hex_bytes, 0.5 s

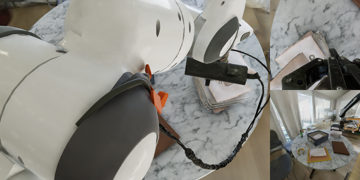R 158 693 478, 2 100 0, -96 1 29, 1. Camera 869, -7 83 55, 100 9 0

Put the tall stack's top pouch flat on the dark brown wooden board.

8007FD812800800800FEB
